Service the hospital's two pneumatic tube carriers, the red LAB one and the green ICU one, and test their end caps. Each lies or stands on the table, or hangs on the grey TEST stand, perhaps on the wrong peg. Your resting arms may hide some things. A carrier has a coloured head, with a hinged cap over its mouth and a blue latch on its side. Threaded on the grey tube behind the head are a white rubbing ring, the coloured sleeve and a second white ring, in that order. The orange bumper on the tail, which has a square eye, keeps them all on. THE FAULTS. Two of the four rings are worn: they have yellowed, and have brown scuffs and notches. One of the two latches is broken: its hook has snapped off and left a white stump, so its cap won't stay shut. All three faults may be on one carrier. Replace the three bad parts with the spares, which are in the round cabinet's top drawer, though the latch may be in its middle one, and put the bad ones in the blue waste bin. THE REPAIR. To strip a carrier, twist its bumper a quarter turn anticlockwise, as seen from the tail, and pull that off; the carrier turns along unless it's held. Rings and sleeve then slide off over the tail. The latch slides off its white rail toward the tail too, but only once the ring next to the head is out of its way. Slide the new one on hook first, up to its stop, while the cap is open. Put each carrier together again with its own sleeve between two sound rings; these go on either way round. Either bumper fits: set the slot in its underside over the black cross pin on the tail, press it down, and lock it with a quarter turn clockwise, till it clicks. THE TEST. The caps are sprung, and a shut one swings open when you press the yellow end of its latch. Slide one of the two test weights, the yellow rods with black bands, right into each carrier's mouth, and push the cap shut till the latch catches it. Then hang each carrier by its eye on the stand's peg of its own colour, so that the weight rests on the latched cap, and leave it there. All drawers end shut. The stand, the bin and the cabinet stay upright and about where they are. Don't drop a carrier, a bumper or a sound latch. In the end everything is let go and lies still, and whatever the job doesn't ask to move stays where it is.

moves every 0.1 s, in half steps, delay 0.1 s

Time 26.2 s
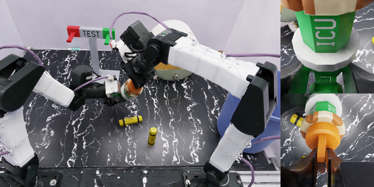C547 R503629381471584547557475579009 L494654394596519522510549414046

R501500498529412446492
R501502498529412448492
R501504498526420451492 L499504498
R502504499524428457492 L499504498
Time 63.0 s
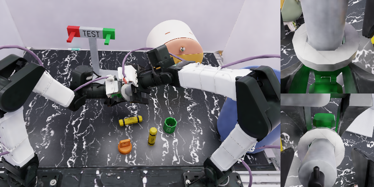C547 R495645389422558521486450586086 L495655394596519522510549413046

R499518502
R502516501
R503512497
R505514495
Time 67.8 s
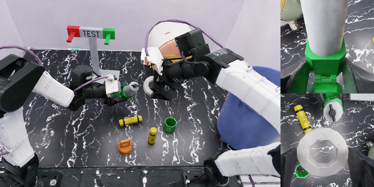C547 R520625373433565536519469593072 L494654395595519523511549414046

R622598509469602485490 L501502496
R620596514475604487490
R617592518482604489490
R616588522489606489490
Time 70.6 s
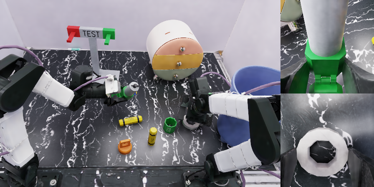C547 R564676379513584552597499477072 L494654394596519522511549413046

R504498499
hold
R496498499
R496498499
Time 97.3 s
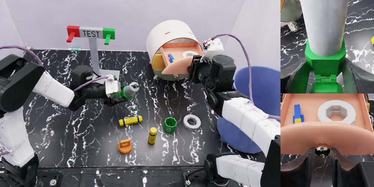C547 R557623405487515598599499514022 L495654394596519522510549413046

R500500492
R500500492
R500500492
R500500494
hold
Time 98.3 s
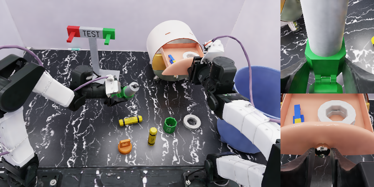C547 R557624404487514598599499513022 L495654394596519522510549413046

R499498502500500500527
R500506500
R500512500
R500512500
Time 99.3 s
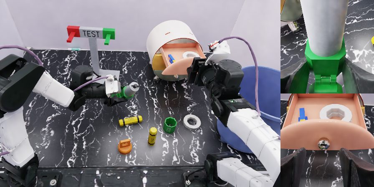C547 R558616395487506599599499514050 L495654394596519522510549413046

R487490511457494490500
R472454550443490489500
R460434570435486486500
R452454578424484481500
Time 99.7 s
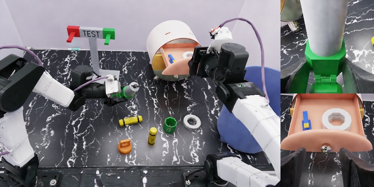C547 R555606402486525596599498515050 L495654394596519522510549413046

R448486577413482478500
R448540562405480476500
R453582549402480473500
R465618515405480474500
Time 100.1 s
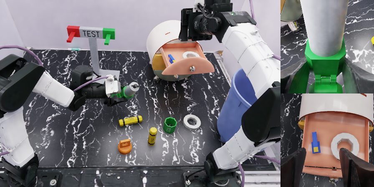C547 R546601422483557580597497522050 L495654394596519522510549413046

R474624491413482476500
R484602467432484481500
R490572460447486488500
R497538460467490493500
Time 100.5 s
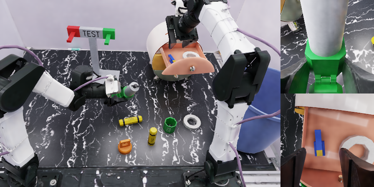C547 R542618425486583554596497529050 L495654394596519522510549413046

R500514469480492497500
R501504475488492497500
R499500481492492498500
R498500485494492498500
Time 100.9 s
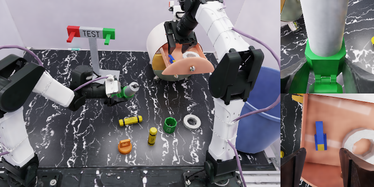C547 R542619423487586549596498529050 L495654394596519522510549413046

R497500487494494500500
R499500489496494501500
R498500493
R499504498
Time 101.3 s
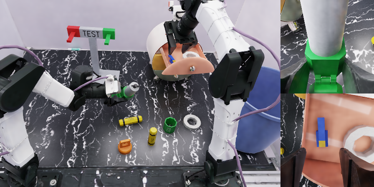C547 R541619421486587547595498532050 L495654394596519522510549413046

R500504500
hold
hold
hold
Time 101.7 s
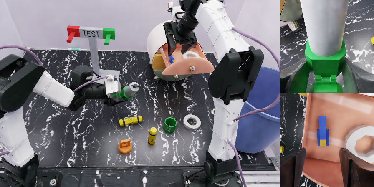C547 R541619421485587546594499533050 L495654394596519522510549413046

hold
hold
R501512502500502500481
R501524502500500500481
R501538502502500501486
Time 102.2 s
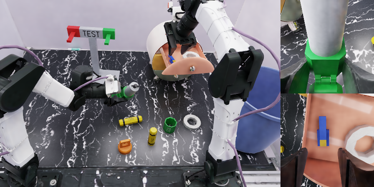C547 R541620421485588546594499533032 L495654394596519522510549413046

R501544502
R499520502506500502500
R498496506514498504500
R498486506515498504500
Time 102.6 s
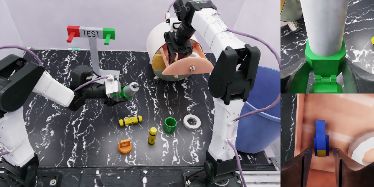C547 R541629421486590541594499533031 L495654394596519522510549413046

R500494500514498504500
R501494498512498503500
R500496500510500503500
R500496500509500505500
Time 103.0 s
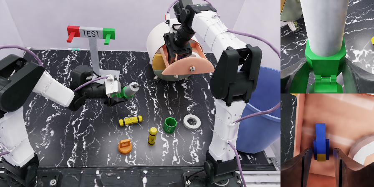C547 R541631421485589543594499534031 L495654394596519522510549413046

R501502498507500504500
R501504496507500504500
R499504496
R499504496
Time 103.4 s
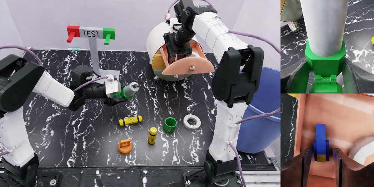C547 R541631422485588546594499534031 L495654394596519522510549413046

R499504496
R500504494
R500504492
R500504492
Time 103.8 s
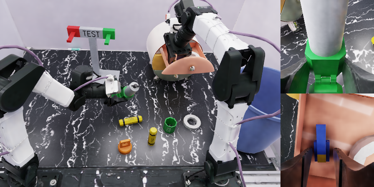C547 R541631422484587547594499534031 L495654394596519522510549413046

R500504492
R500504492
R500504492
R500504492
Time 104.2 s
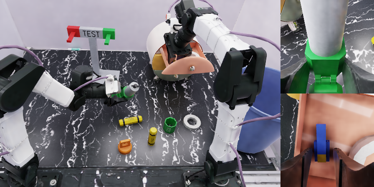C547 R541631422484586548594499534031 L495654394596519522510549413046

R500504492
R500504492
R502504494
R502504494496500499469
R502504494496500499469
R502504494496500499480
R501504496496500499480
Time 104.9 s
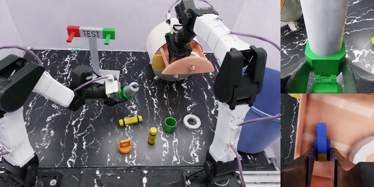C547 R541631422483586548594499534021 L495654394596519522510549413046

R501504496496500499480
R501504496
hold
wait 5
R501500504
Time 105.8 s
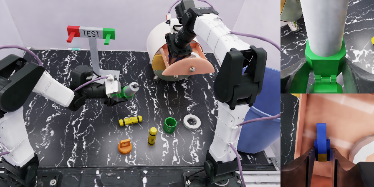C547 R541631421483587547594500534021 L495654394596519522510549413046

R500500506
R500502506
R500502506
R501502504
R501502504
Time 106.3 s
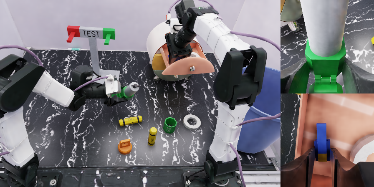C547 R541631421483587546594500534021 L495654394596519522510549413046

R501476504
R501450504502500499490
R501422502
R501398502510500501490
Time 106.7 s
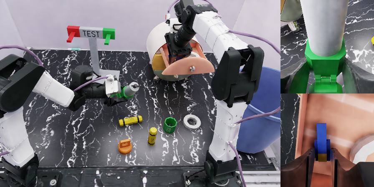C547 R541629421484589543594500534021 L495654394596519522510549413046

R501386502514500502490
R502392499512500501490
R484420477502508515490
R463446453493516527490
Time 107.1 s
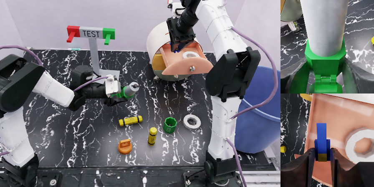C547 R540613423482586548594500534021 L495654394596519522510549413046

R436460424481526547490
R412450414479536561490
R394432409477538570490
R388412409477540577490
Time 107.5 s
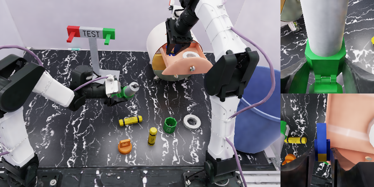C547 R531615411472590534596523518021 L495654394596519522510549413046

R389404422474540578490 L498464506512496495490
R393410427466540578490 L495428511522492489490
R395410436462536577490 L490384514532486480490
R397408438458532576490 L484356514540484476490
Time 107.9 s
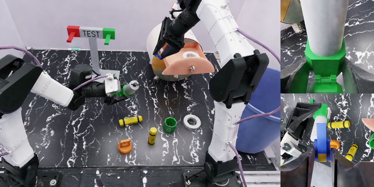C547 R517608399450584523584553491021 L494647395596514525513554417046

R405402439455528573490 L478350506541482472490
R412396436452524570490 L473360501537482473490
R427398441456518563490 L467372493533480472490
R439404444457514557490 L463380492531480471490
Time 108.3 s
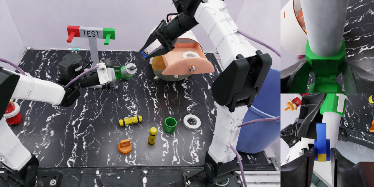C547 R506601391431572509564566461021 L492622395595494530526569433046

R450420455471508546490 L462396487526482474490
R458434466482504536490 L464408488523484475490
R460450479496502528490 L469434492516486480490
R461462489504500522490 L472456495509486484490
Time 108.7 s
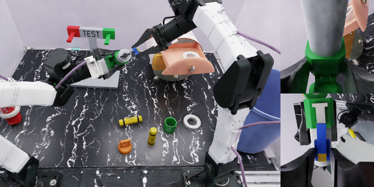C547 R500598387422563499552564444021 L488605391592477532538576447046

R471464492512500518490 L481484503501488490490
R481458493517498515490 L483502508496490493490
R489456493517498513490 L489512511493492496490
R492456490517498513490 L491518512493492496490
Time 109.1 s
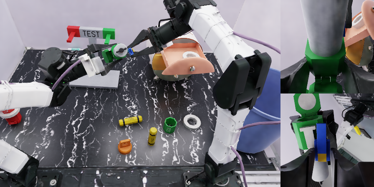C547 R497599388421561498551564442021 L487600390591472532541576450046

R492456490517498513490 L491518512492492498490
R492456490517498513490 L491518512492492498490
R495460488516498511490 L493518511492494498490
R496470491512498509490 L495512509494494498490
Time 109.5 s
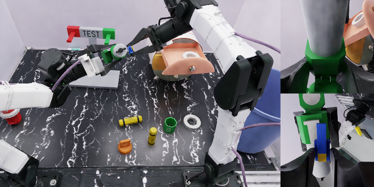C547 R496595387419559501549568446021 L486602391590473535543575450046

R497486497507498504490 L498508506
R497502503 L501506504
R498510506 L502506501
R498510506 L502506501
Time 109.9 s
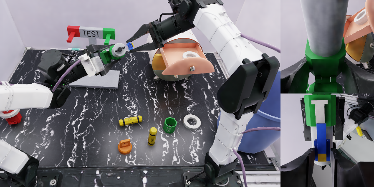C547 R496592385417556503547572449021 L485602392588472537545574450046

R500510506 L504506499
R500510506 L504504499
R500510506
R500508506
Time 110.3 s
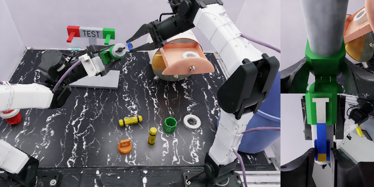C547 R496592386417556502547572449021 L485603392589473537544574449046

R501508504
R501504502
hold
hold
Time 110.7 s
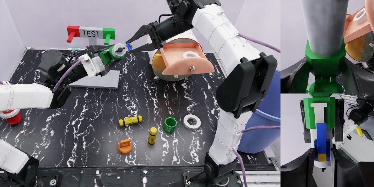C547 R496593386418557502548571447021 L485603392589473537544574449046

hold
hold
hold
hold
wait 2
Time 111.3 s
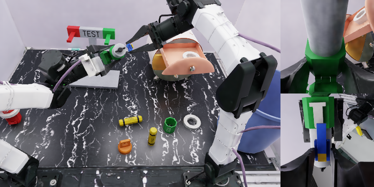C547 R496593386418557501548570448021 L485603392589473537544574449046

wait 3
R495502503501500502490
R490506506
R488508507501498504490
R485512510502498507490
R481514509500498506490
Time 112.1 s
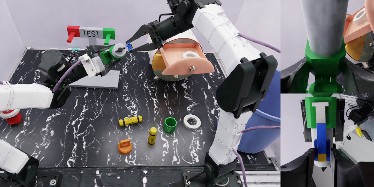C547 R496593387417556503547572449021 L486603392589473537544574449046

R479518509498498508490
R482514505498498506490
R486512505496498505490
R489508501496498505490
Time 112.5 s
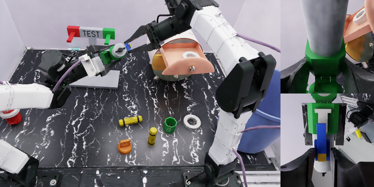C547 R494594388417555503547574451021 L486603392589473537544574449046

R490508499495498505490
R490508499495498505490
R490510499493500504490
R492508498493500504490
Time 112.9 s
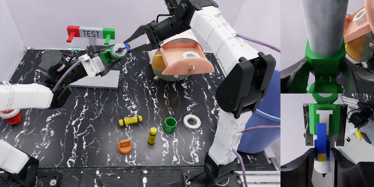C547 R494595388416555503546574451021 L486603392589473537544574449046

R495504496
R497496497
R499494498
R501494496
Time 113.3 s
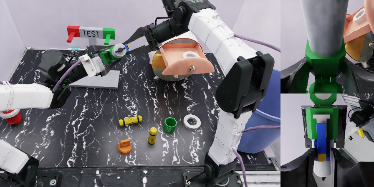C547 R493596388416554502545573449021 L486603392589473537544574449046

R501496496
R501496496
R503496497
R503498497
R501496496
R501498496
R501498496
R502500501
R501504504
R500508508
R499510512
R498514516
R497518518
R497518518
R497518518
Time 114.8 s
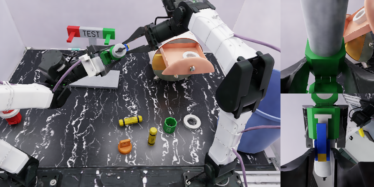C547 R493596388415553502545573449021 L486603392589473537544574449046

R498516516
R498516516
R498516516
R500516516
R498516516
R498516514
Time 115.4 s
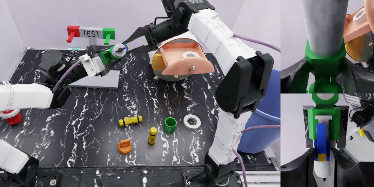C547 R492596389415553501545573449021 L485603392589473538544574449046

R499512510 L500496500
R500508506 L501492496
R501506504 L501492496
L501492496
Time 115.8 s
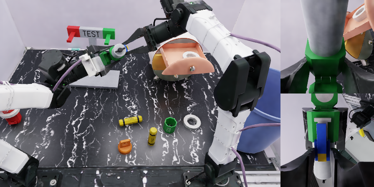C547 R492598390415553501545573448021 L485604393589474539544573448046

L501492496
L501492496
L501494496
L501496498
